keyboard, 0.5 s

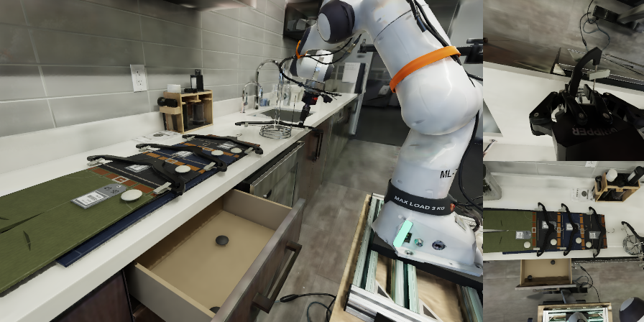R 315 265 1182, -17 98 5, -33 -1 -94, 42. Camera 523, 1 37 93, 100 -3 0

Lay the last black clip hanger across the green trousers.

> r1 w1 x38
